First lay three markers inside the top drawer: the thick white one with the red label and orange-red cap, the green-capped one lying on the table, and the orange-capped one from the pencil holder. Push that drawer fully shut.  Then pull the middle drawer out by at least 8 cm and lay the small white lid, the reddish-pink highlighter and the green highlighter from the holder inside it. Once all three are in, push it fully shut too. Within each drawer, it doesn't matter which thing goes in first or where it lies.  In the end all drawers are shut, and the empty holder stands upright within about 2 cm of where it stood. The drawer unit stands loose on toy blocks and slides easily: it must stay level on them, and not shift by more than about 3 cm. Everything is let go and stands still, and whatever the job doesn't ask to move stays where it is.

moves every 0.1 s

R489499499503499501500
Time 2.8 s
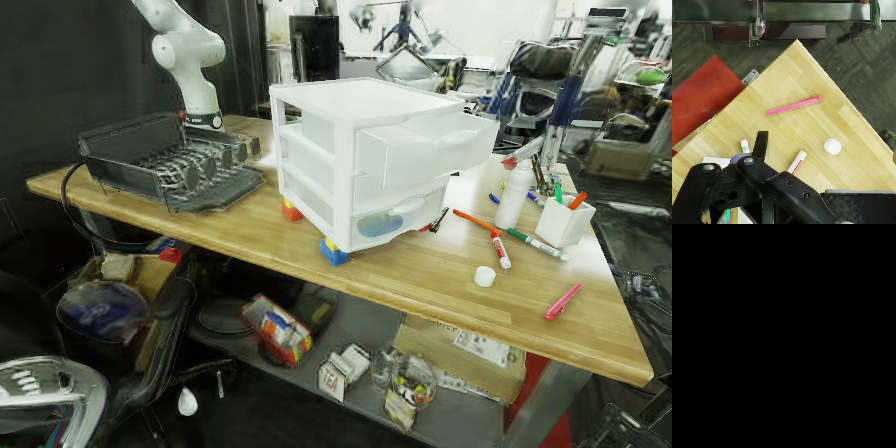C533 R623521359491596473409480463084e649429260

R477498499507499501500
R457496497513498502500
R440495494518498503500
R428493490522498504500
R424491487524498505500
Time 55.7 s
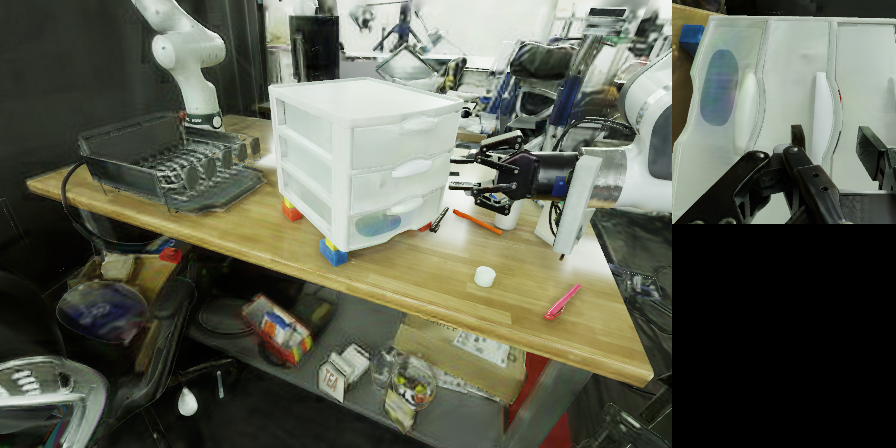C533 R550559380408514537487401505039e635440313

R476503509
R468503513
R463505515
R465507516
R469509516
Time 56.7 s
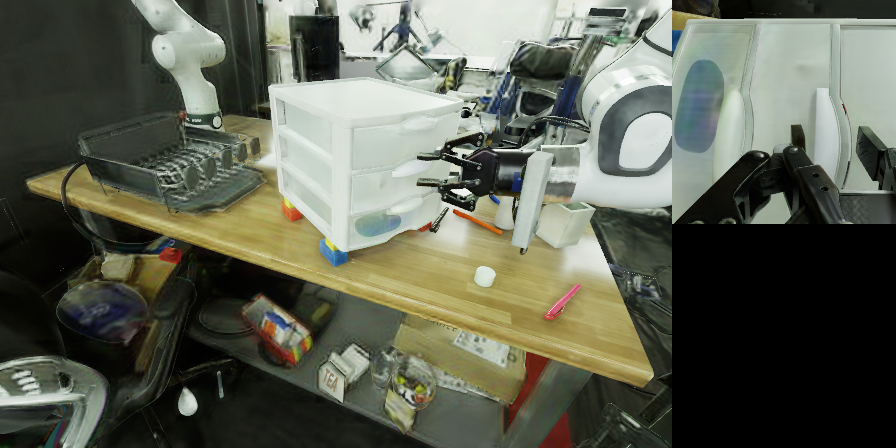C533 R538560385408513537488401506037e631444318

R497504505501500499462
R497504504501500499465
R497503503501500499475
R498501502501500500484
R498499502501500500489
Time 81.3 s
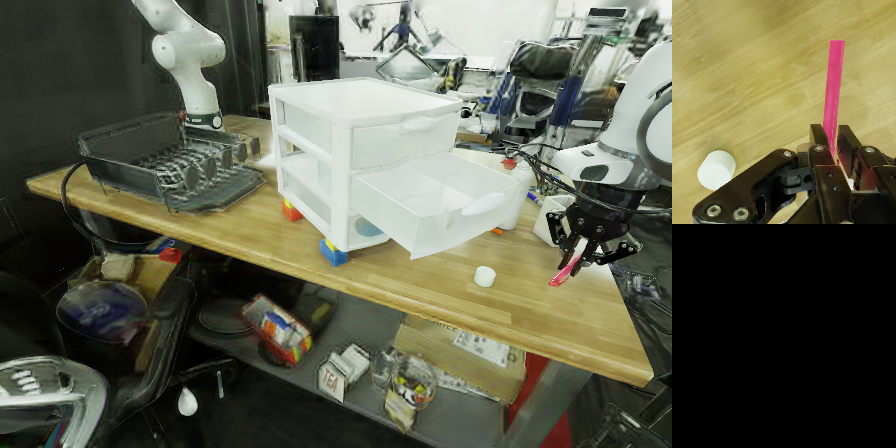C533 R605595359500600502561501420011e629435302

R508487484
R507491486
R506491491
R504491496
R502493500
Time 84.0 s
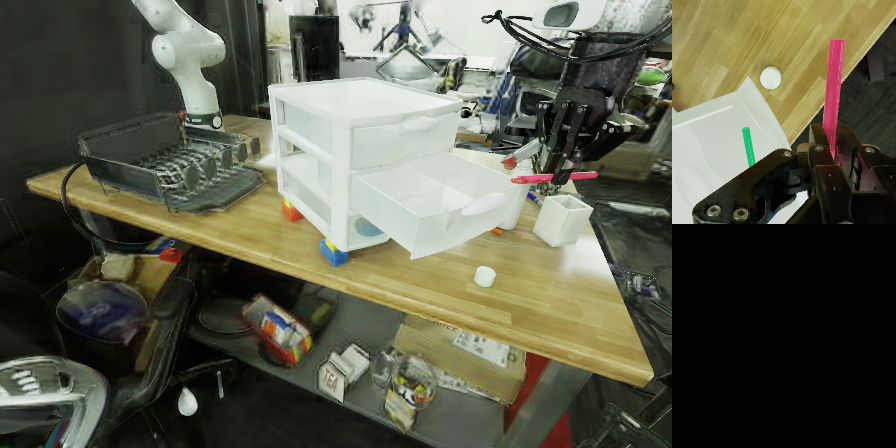C533 R577548357499600501516501401011e633428267

R442472546500528500490
R444495559498527499490
R447513568497526498490
R458535563497521498490
R467550554498517498490
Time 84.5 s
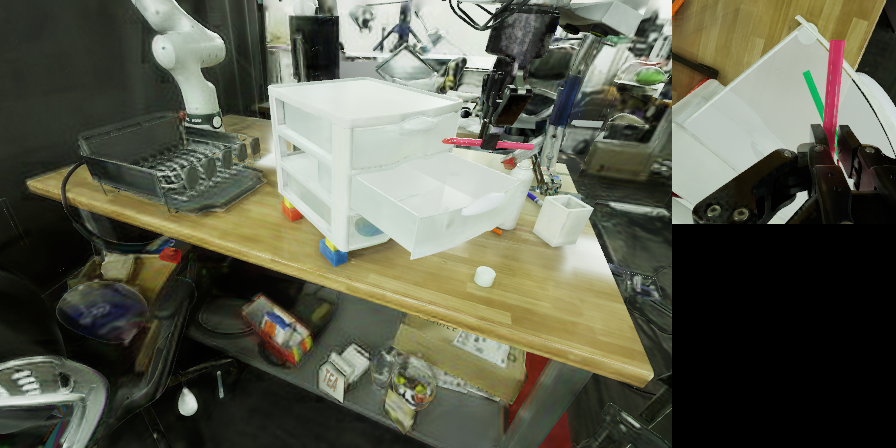C533 R559546374499600500487500401011e626430286

R478562537499511498490
R486567525500507499490
R492560516501504499490
R496550512502503499490
R497539510503503499490
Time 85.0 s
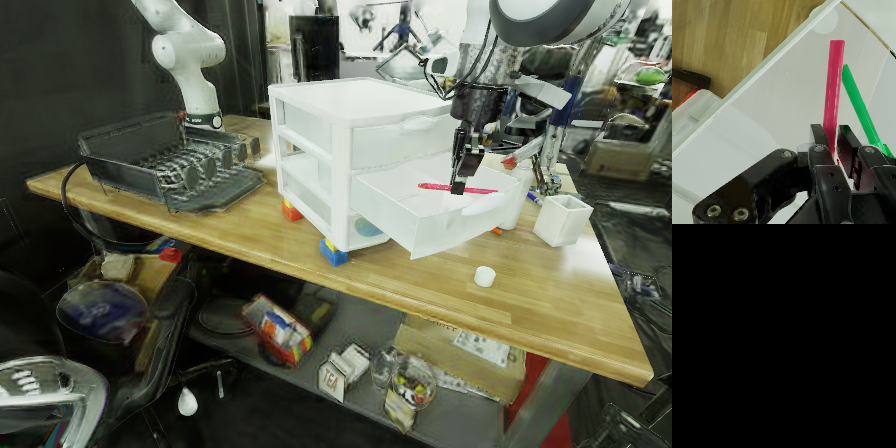C533 R555569380499600496481496402011e621438305

R497531510504503499490
R497519508504502499490
R497510507504502499490
R497504507504502499490
R497501508504502499490
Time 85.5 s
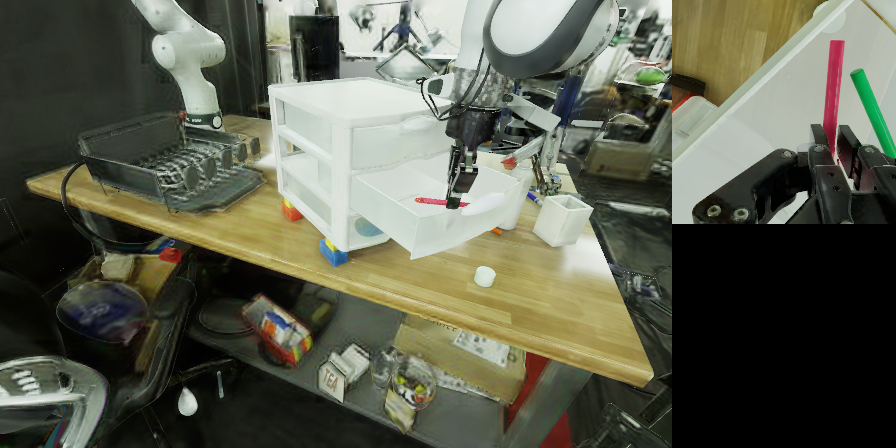C533 R555575380499600496481496402011e619440309

R498500508504502499514
R498501507504502499512
R498501505503502499512
R498502503
R499502501
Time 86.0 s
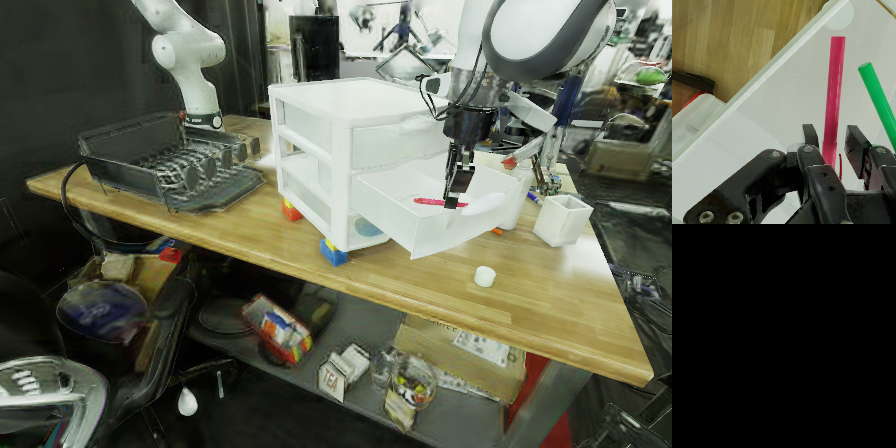C533 R554575381500600499479500402023e619440309

hold
hold
hold
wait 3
R500487500
R500474500
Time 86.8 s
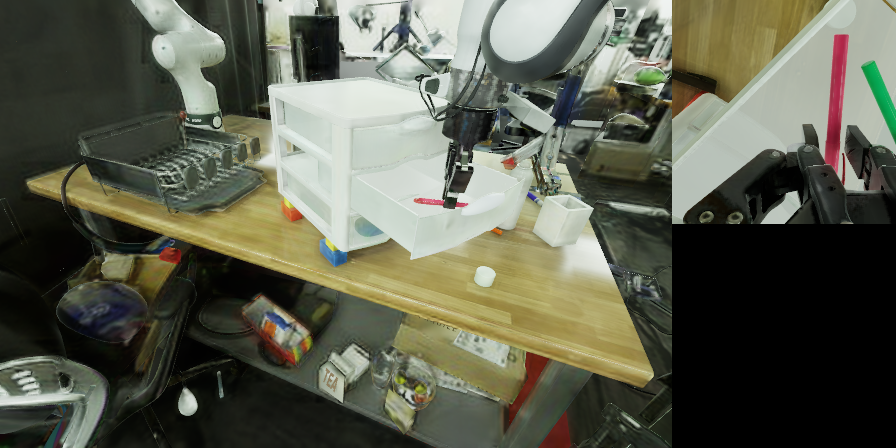C533 R554574382500600500479500402023e619440308

R501454499
R503436495
R513433485497500503505
R523436476495500507505
R544455462494502516518
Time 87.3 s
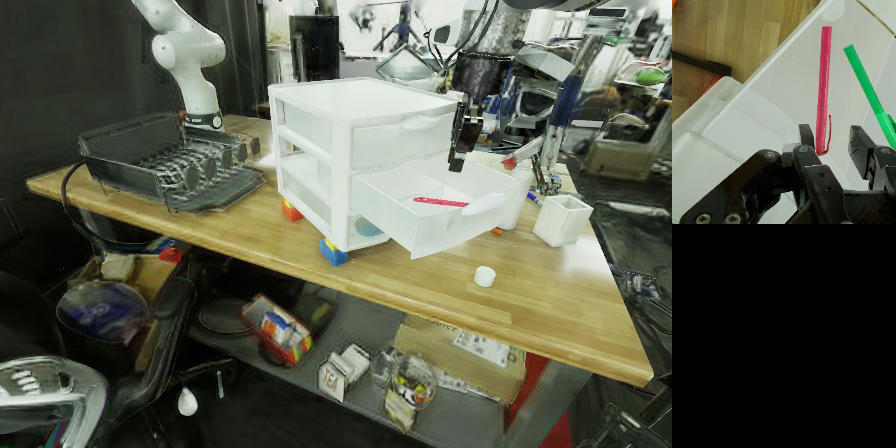C533 R554556383495600499476498403029e623435298

R564473450494505522514
R578489441500508527527
R583496440507511529517
R578502443510511524522
R570504447511511518514
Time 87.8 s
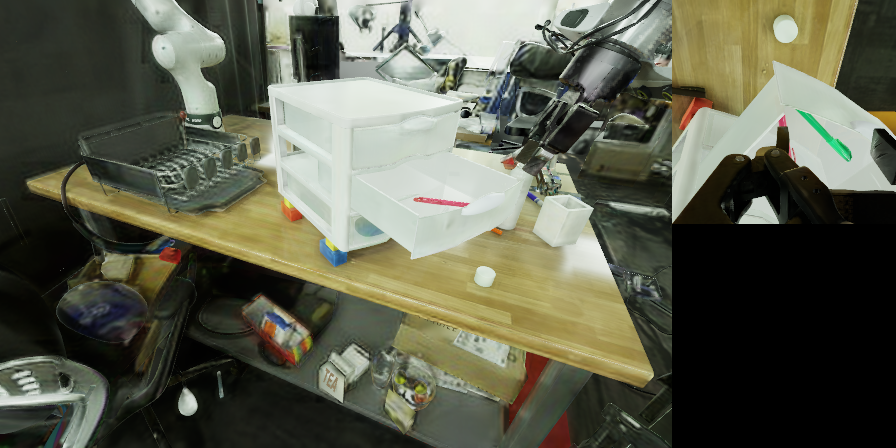C533 R578553368462593501466487407061e633428275

R549512460509509513506
R531519472507508510500
R514538487504508508500
R505555499502508507500
R498574509502508503500
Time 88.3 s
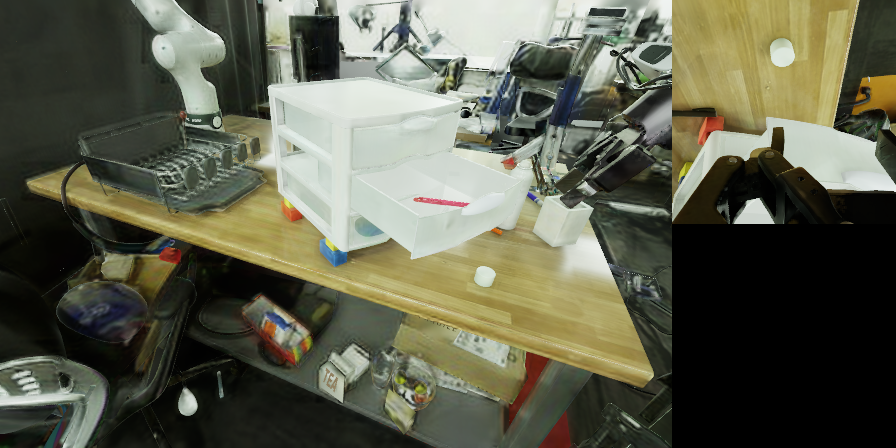C533 R587563361450586513455487412064e636428271

R495588517502508499500
R487593522501506496500
R480593526500503496500
R478579524500501496500
R479565522501499497500
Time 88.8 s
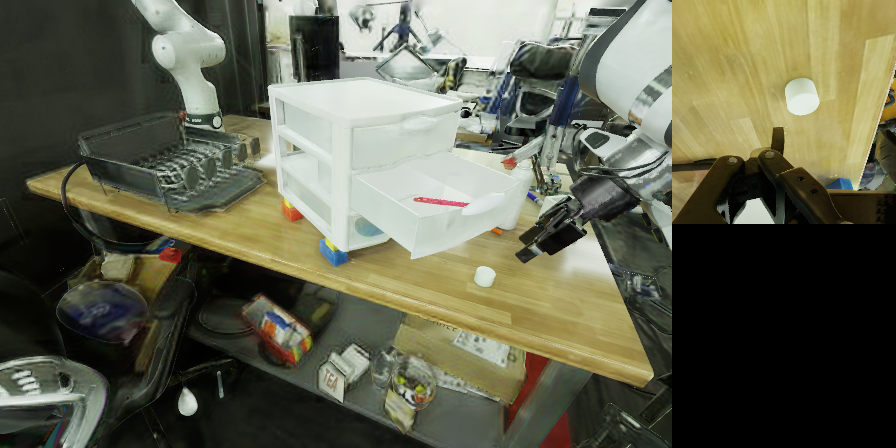C533 R582592365452587516448487416064e623436302

R486541516502499498500
R492521512503499498500
R497506509503500499500
R498498507503500500500
R499495505503500500500
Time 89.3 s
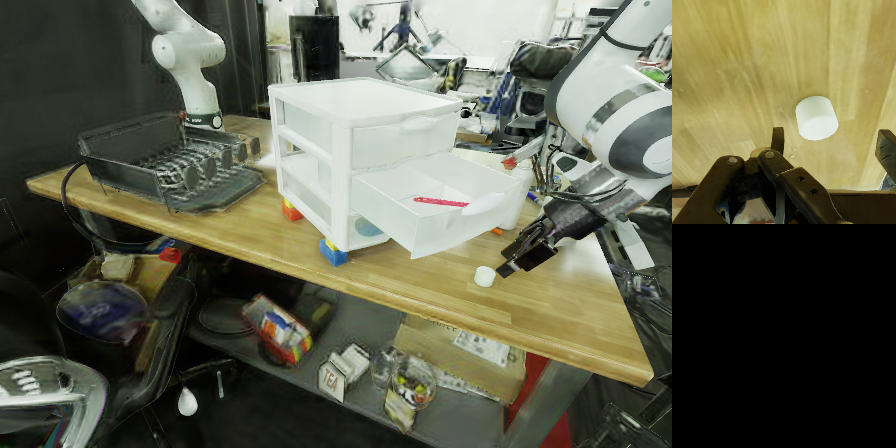C533 R579600368454587515448487415064e617443312

R500496503
R500496501
R500497500
R500497500
R500497500
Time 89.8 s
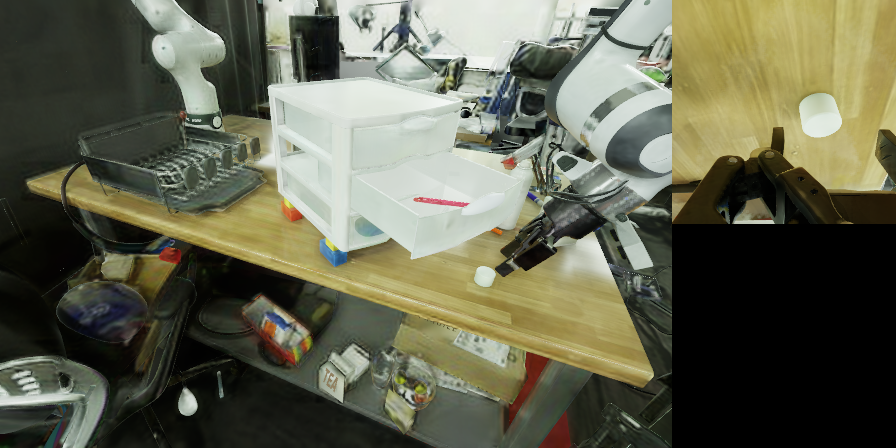C533 R579600369454587517448489415064e617443312

R500497499
R500498499
R500498498
R501499498
R501500498
R501500497
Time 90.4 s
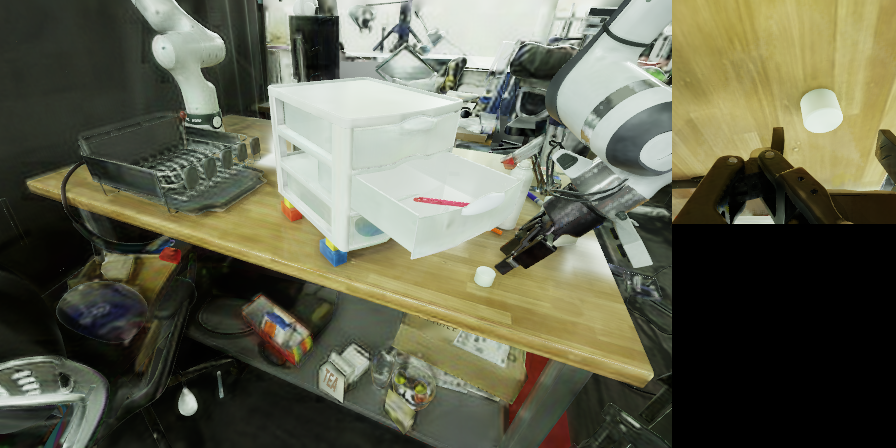C533 R579599369454587517448490415064e617442311

R501500497
hold
hold
hold
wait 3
R495508502500500500493
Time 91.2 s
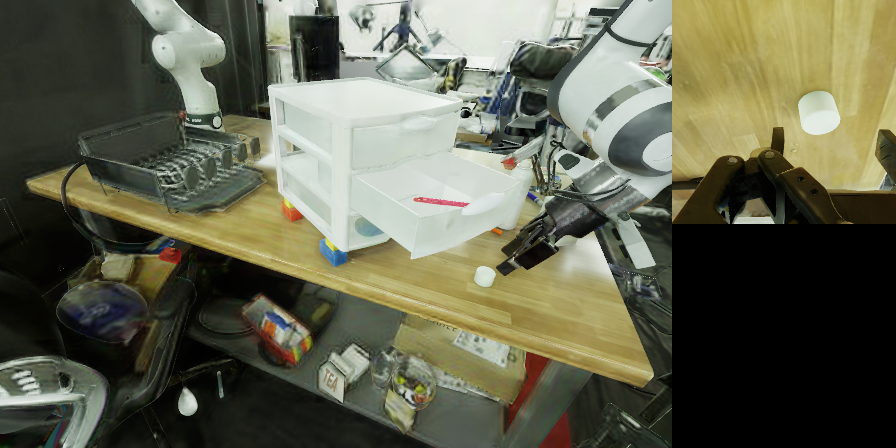C533 R579599368454587517448490415063e617442311

R490516504500500500493
R486524505500500500494
R484531508
R485534510
R487535511
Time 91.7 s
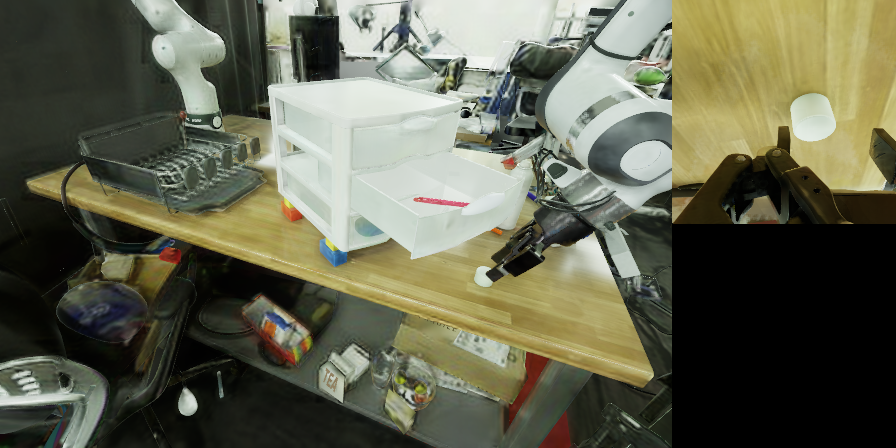C533 R575604368454587517448490415057e614445314

R491528511
R494521510
R496515509
R496511508
R496509507500500501460
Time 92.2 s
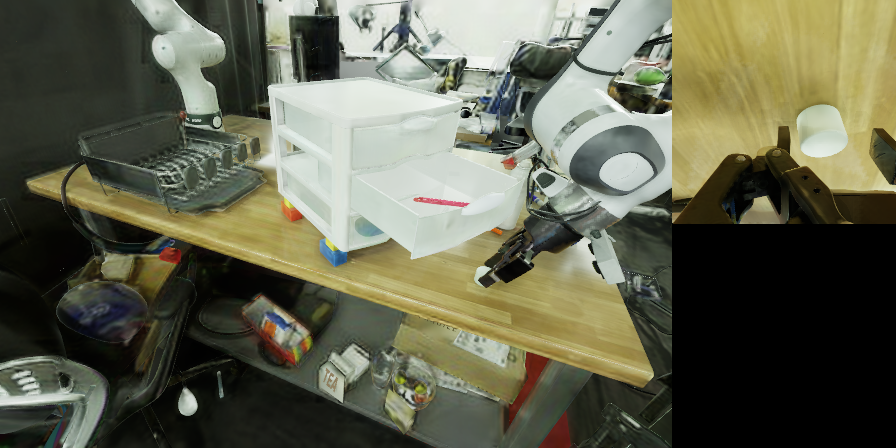C533 R574608370455587517448490415056e611449317

R497508505500500501460
R498507502500500501460
R499504501500500500460e493503500
R500502500500500500465e494501498
R500502499499500500465
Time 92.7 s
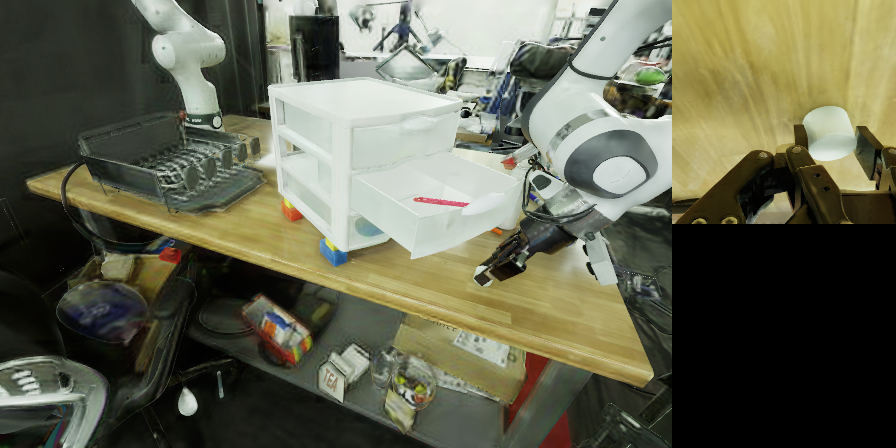C533 R573609371454587518449490415035e610450318

R504495496499500500465
R508487495
R515473492
R522459489
R527446487
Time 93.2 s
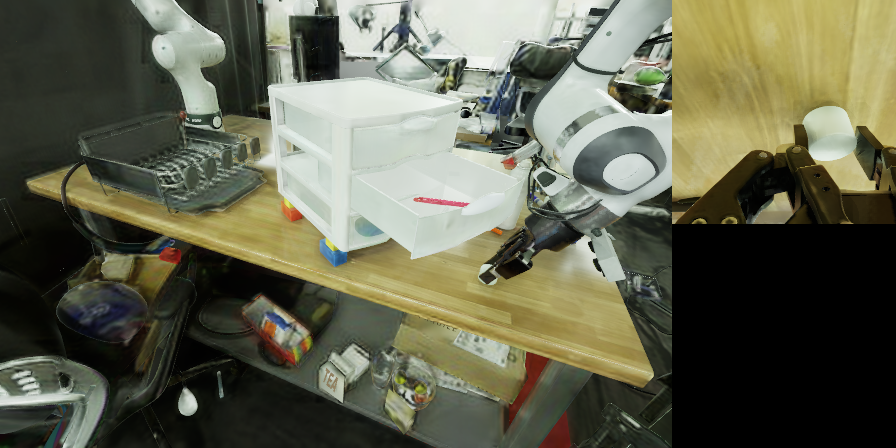C533 R576607370454587517449490414035e612448316

R529437486
R524447487
R518461488
R512475488
R509485489
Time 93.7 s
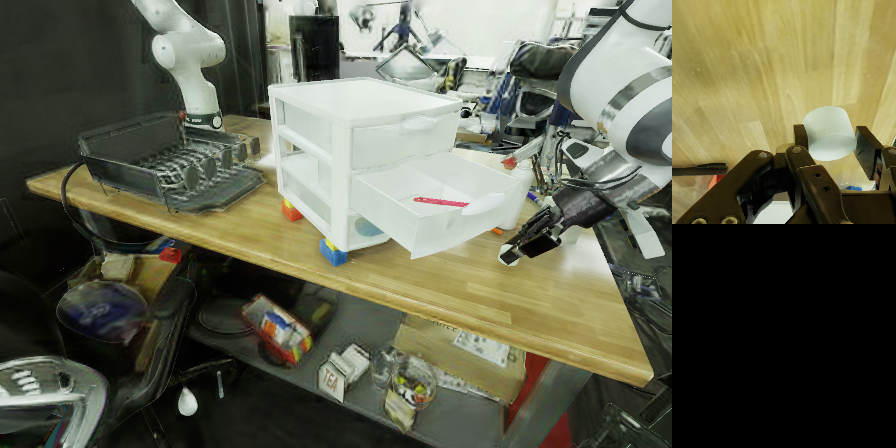C533 R581595369453587518449490415035e619439307

R508490491
R506491495
R504492498
R501494500
R500497500
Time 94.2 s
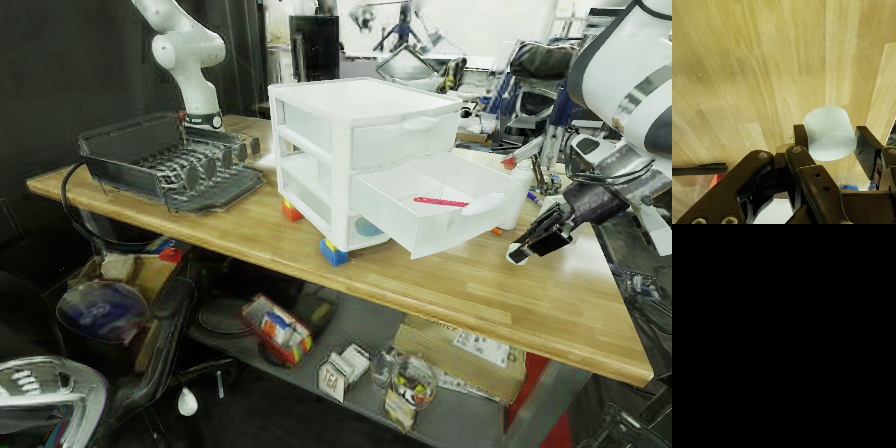C533 R583592367454587517448489415035e621437304

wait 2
R499502501
R500502501
R500502501
R500502501
R500502501
R500502501
R500502501
R499491498495504501490
R498479494491507503490
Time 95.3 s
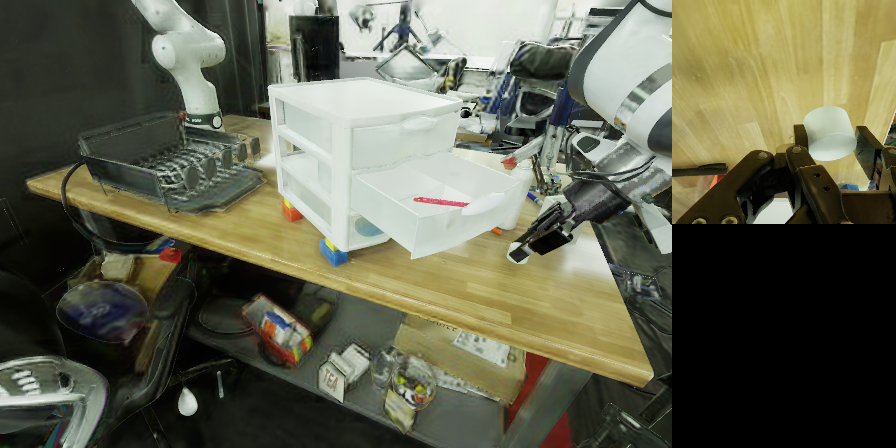C533 R583591367454587516447487416035e622436302

R497464490487511504490
R495450485485514505490
R494442481484516504490
R493439477483517504490
R493441475484518502490
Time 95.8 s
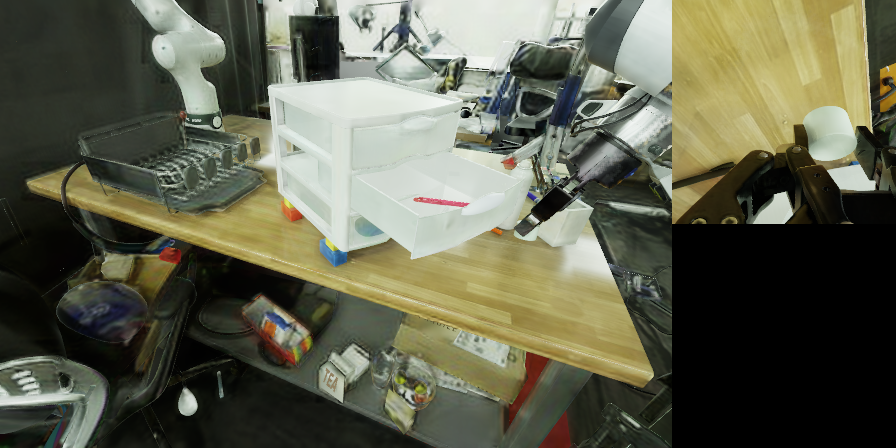C533 R581577365455589507433472431035e628431290

R493445475484518499490
R492451476485518496490
R491456478487518493490
R490461481489519490490
R489465483491519488490
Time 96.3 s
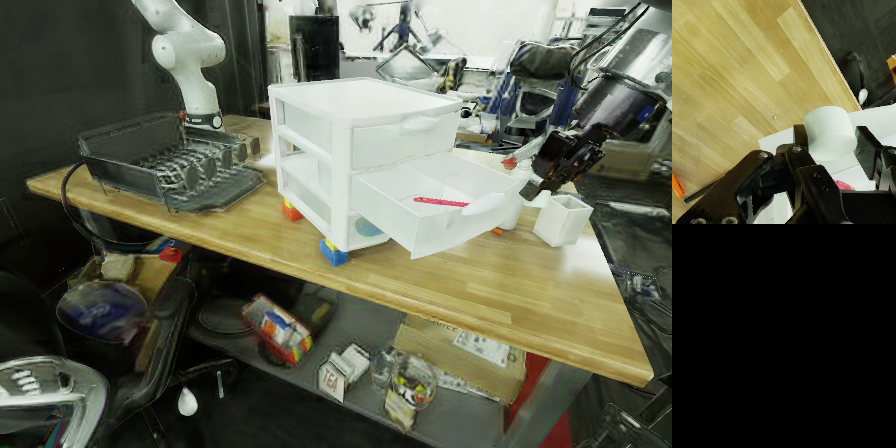C533 R577560361465594503417470453035e634428274

R485467487494520487490
R481466491497520486490
R474469497500520485490
R469472502503521484490
R464479507506522485490
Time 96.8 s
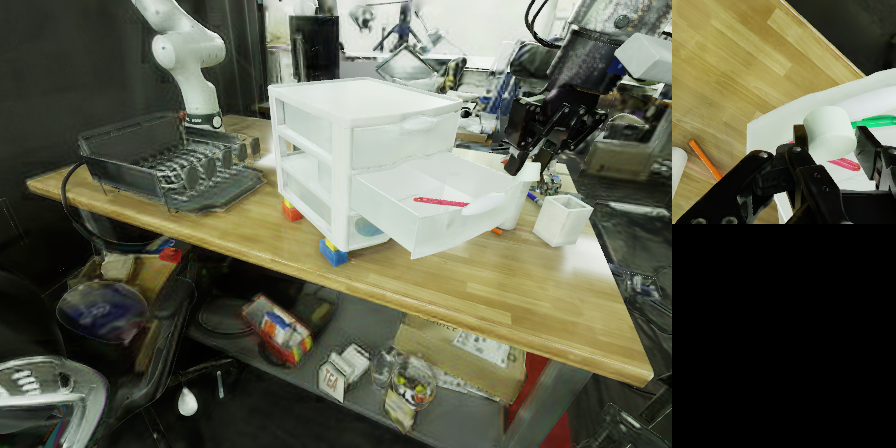C533 R568549360486598512404489476035e632428265

R460486511509522486490
R456492515512523489490
R453497519514524491490
R455502520515523496490
R466503517511517499490
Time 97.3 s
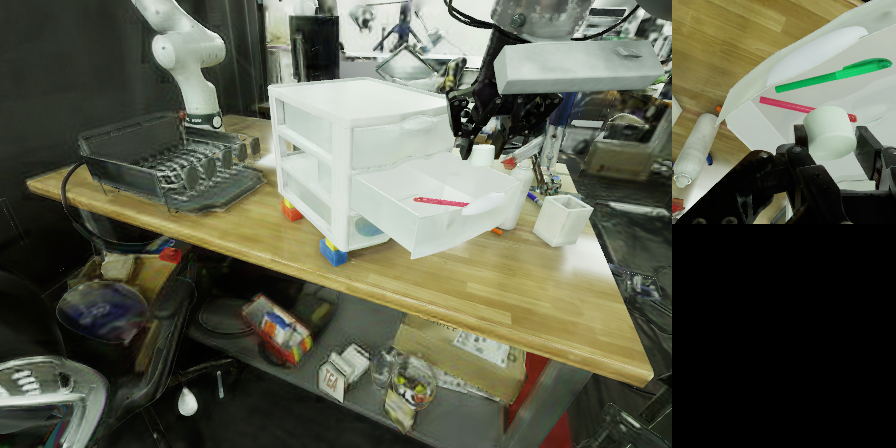C533 R552545365505594535400504502035e625429270

R466505518512518502490
R468515520511516502490
R465525522512515502490
R468545521506510502490
R473560521500507502490
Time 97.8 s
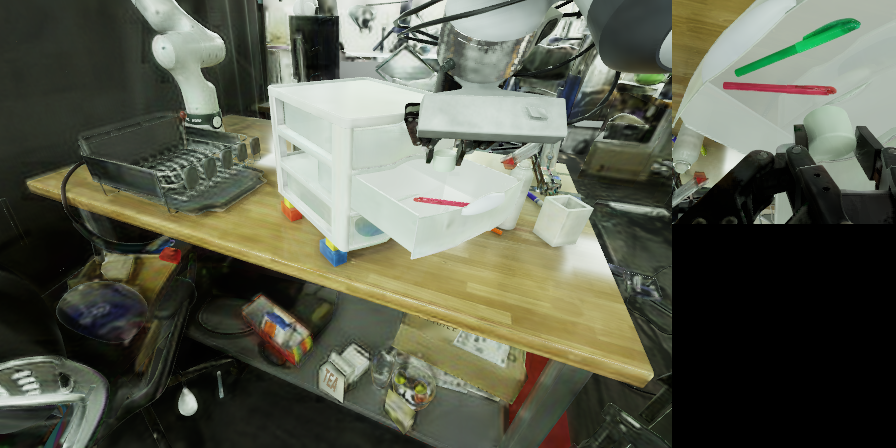C533 R542551371509586551402500517035e622432288

R480563518496504502490
R484561516496503500490
R488551513497503499490
R489542510498502498490
R492527506
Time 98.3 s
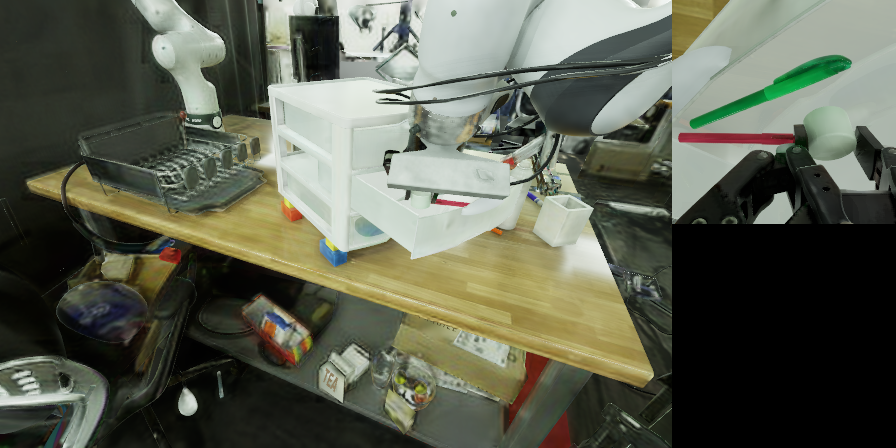C533 R538570375508588547402498519035e620440309

R495515504
R498507504
R500503503501502497490
R501503503501502497514
R502504502500501497512
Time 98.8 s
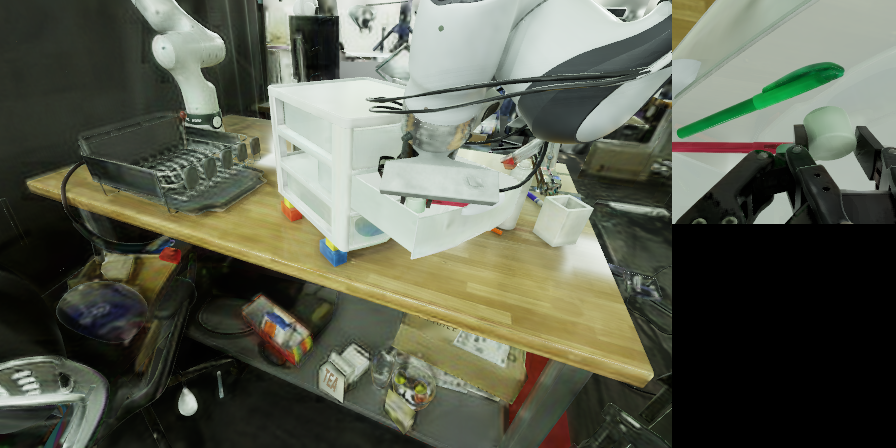C533 R537572376509588548402499520038e618442312

R501504501500501498512
R501504500499501499506
R501502500
hold
hold
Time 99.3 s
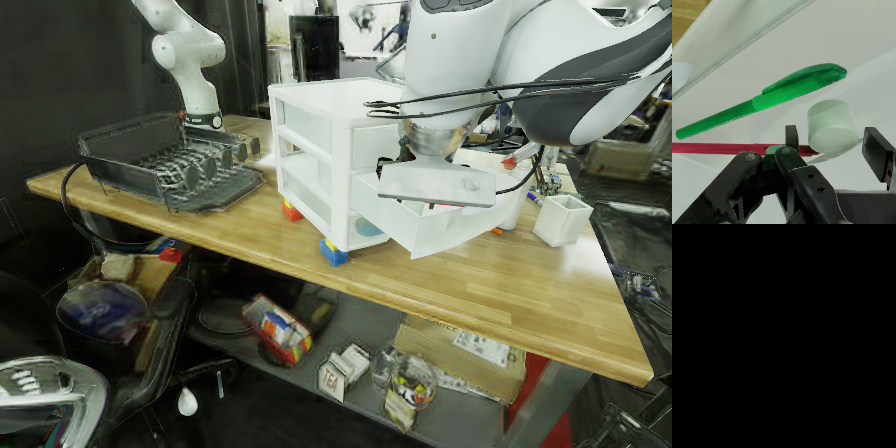C533 R537573377510587548402500521047e617443313

hold
hold
hold
hold
hold
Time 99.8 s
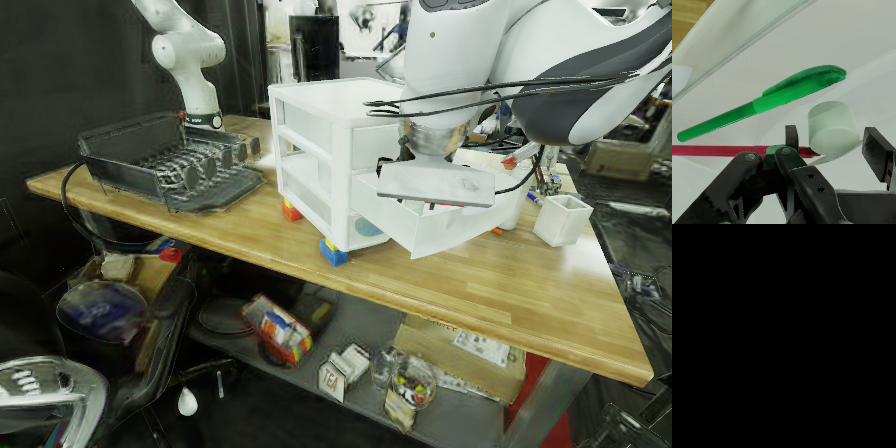C533 R537573377510588547402500522047e617443312

R502487497
R504475494
R507454490
R511437486
R523436478501493496500
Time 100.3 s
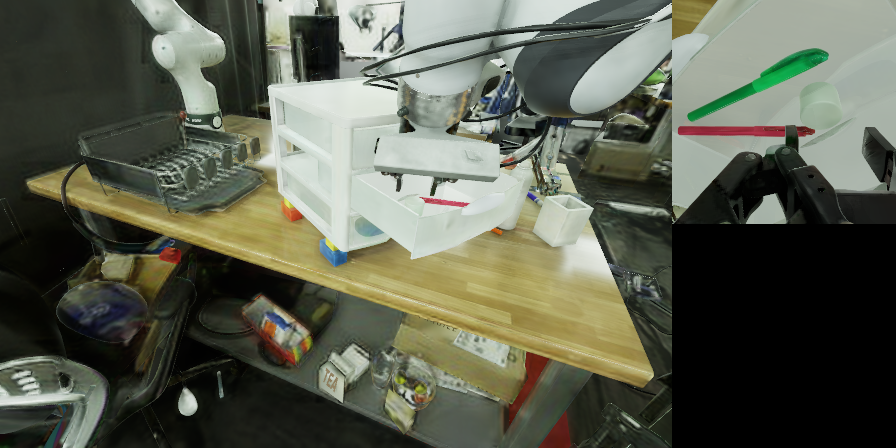C533 R536562374510589544402500522047e619439304

R535442470500487493500
R550461459497476487490
R560477453495468482490
R565488452494462479486
R565494453493459478494
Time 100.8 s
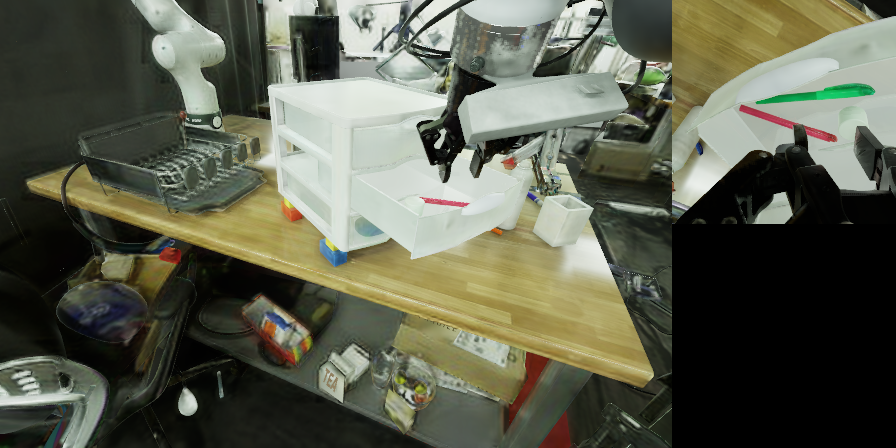C533 R549551358513592537402518488033e623429277

R558496459495462481492
R550498465496466484500
R537504477498475488500
R526510487499481492500
R516528496499487495500
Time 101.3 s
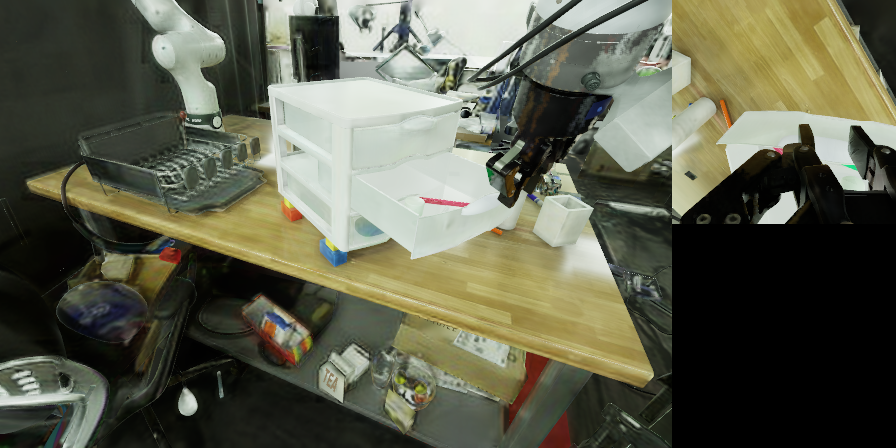C533 R562553346517592535418533454028e627429260

R509544502499491497500
R501546511500494499500
R493544517
R483531523
R476518529499500503500
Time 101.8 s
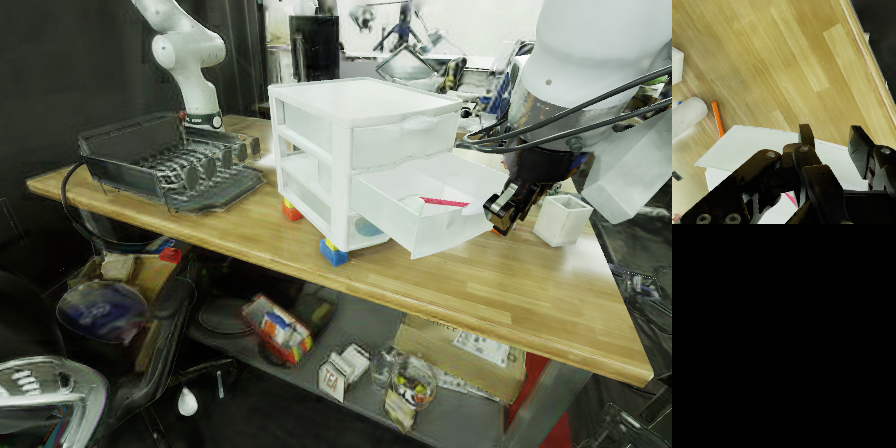C533 R563565349519591537422536449028e624429273

R468509539501499505500
R465506546503499505500
R464505550505499505500
R463505554505499505500
R462505555506499505500
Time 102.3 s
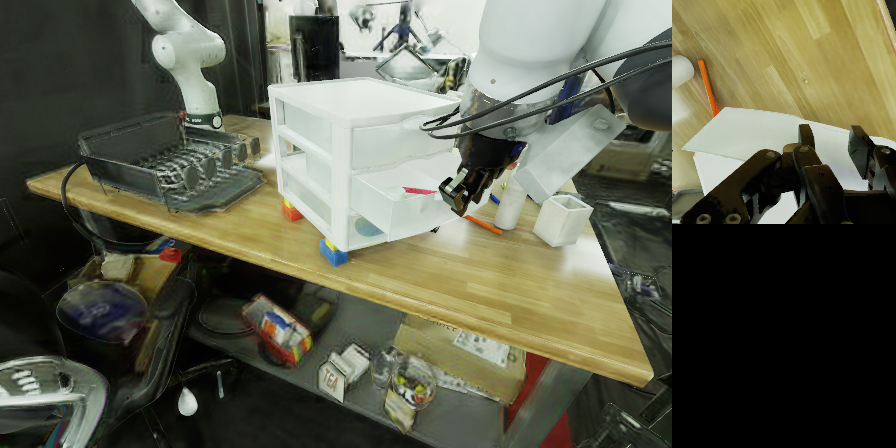C533 R552565365513590541422535448028e622432292

R462505556506498505500
R465505550505498505500
R468505545505499504500
R474505536504500503500
R478504529503500502500
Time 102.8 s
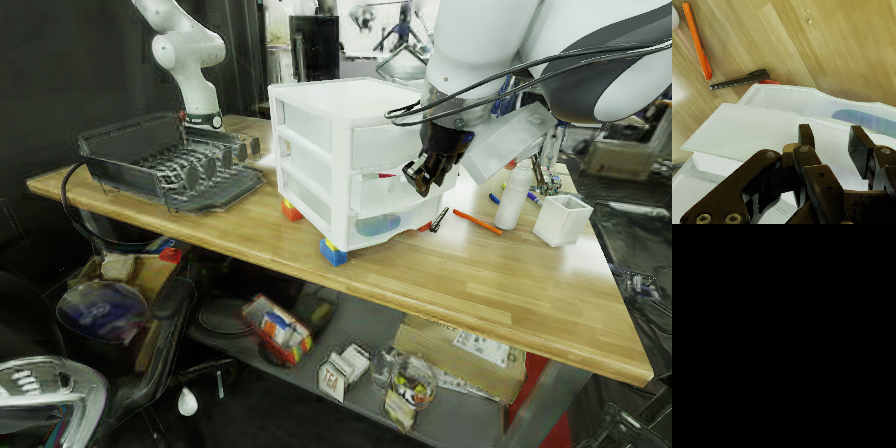C533 R542566380508589545421534448028e621438306

R484503520
R490502513
R494501509
R497500506
R498500506
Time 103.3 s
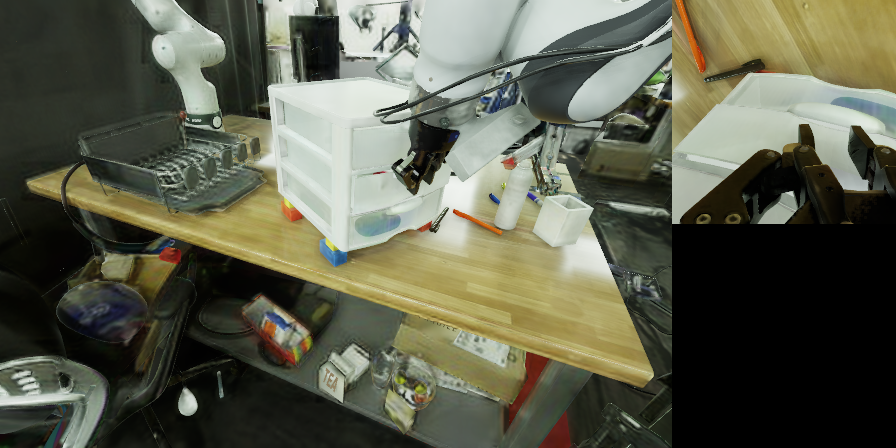C533 R540567383508589545421533448028e619441309

R498500505
R498500505
R499500503
R500500502
hold
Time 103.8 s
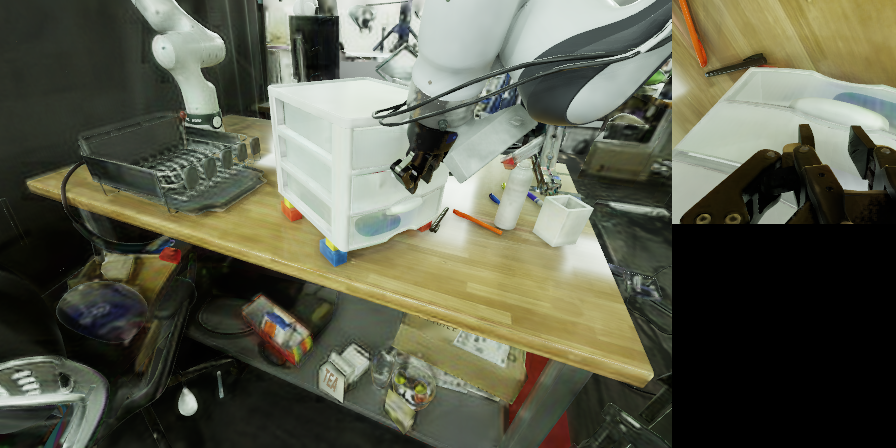C533 R539567384507588547421534449028e619441310

hold
hold
R506496491
R512493482
R518485472497500502511
R524478462494500505511
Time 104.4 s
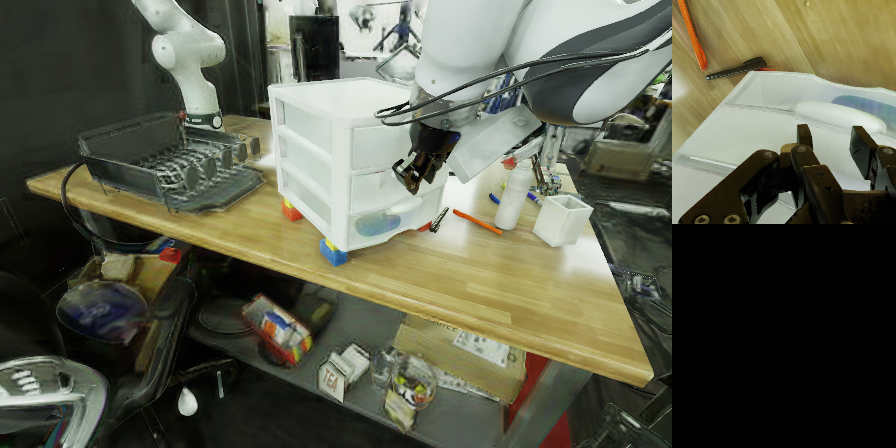C533 R540566382507589546420532449034e620439307

R527468459489500509526
R531461462486500510517
R532460468487500510534
R529469476492499508525
R527472477493499507516
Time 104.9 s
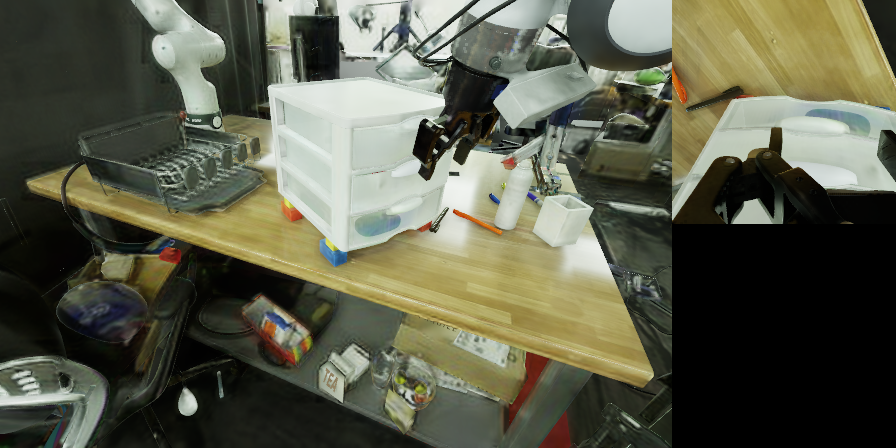C533 R544554371495596528416512447070e624431289

R523482481495498505507
R521482482495498506511
R520481483494499507511
R518486487496499505509
R516491491
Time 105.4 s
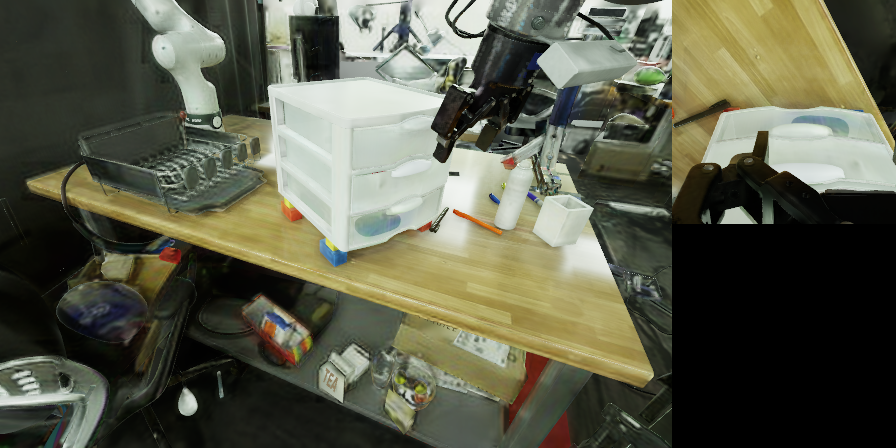C533 R548548366487597520416500446084e625429276

R514496493
R512500494
R511501495
R511501495
R509500496
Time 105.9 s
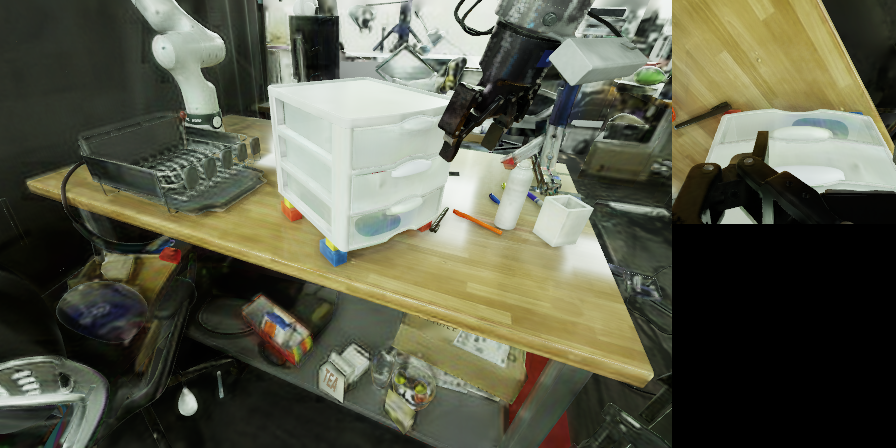C533 R550547365486597519416499446084e625429273

R507499497
R504499499
hold
hold
hold
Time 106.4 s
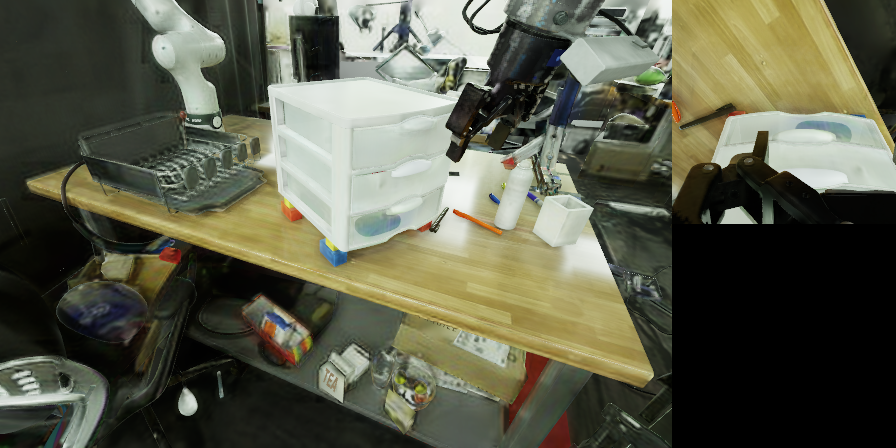C533 R551547364487597520416500445084e626428271

R498501501
R498501501
R498501501
R498501501
R498501501
R498501501
R498501501
R498501501
R498501501
R498501501
R498500501
R498499502
R499499502
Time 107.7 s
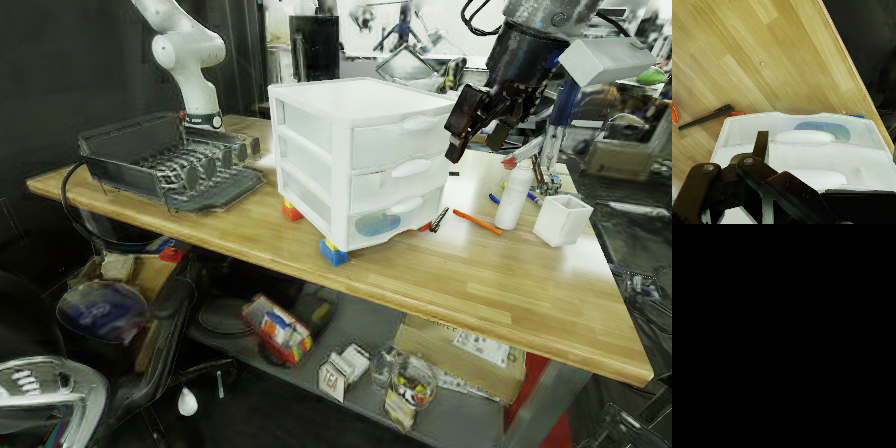C533 R551547364487597520416500445084e625428271

hold
hold
hold
hold
hold
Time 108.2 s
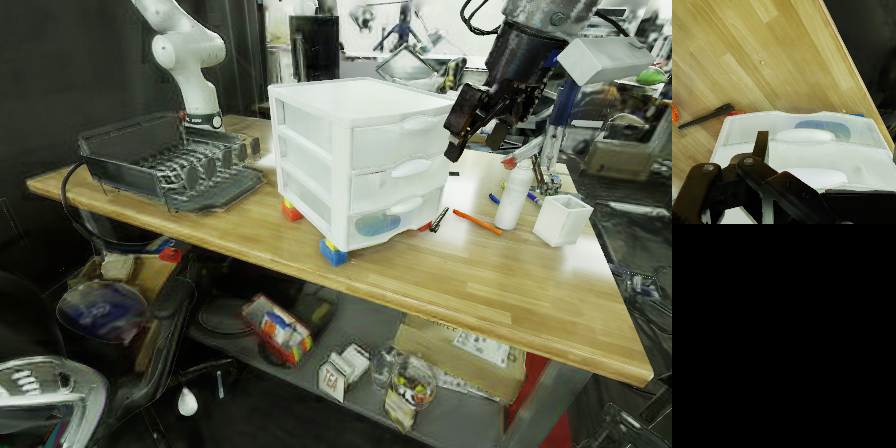C533 R551547365487597520416500445084e625428272

done
